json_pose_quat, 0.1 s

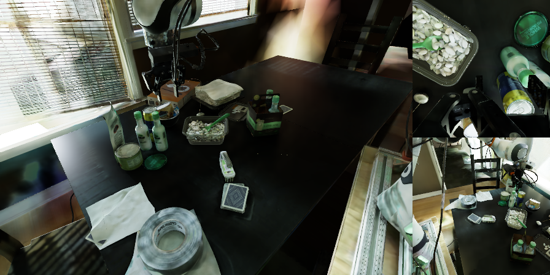R 710 65 225, 1 1 -100, 36 93 1, 58. Camera 186 498 531, 52 -62 -59, -78 -62 -4
{"arm": {"position": [0.710, 0.065, 0.225], "rotation": [0.003, 0.185, 0.983, 0.004], "gripper": 0.058}}

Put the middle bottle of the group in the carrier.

{"arm": {"position": [0.748, 0.099, 0.206], "rotation": [0.001, 0.158, 0.987, 0.000]}}
